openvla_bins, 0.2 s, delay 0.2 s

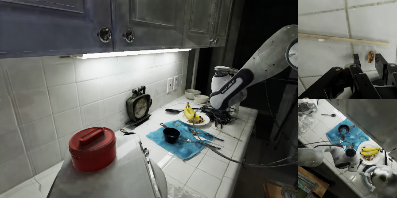R 435 164 1001, 21 84 50, -70 -23 67, 25. Camera 506, 2 -94 -34

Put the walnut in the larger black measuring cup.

128 128 128 128 128 128 70
